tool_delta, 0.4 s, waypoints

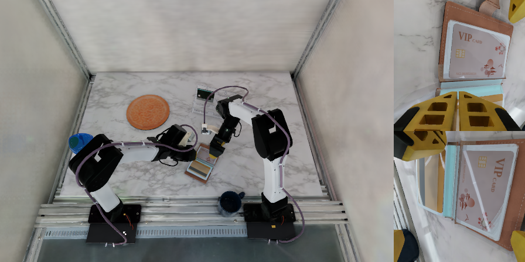R 84 899 422, -39 79 -48, 28 60 75, 92. L -7 923 409, 61 78 16, 78 -55 -29, 0. Camera 954, 1 86 51, 100 -1 0

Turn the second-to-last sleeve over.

R491501505504497500501 L501494519501502498500
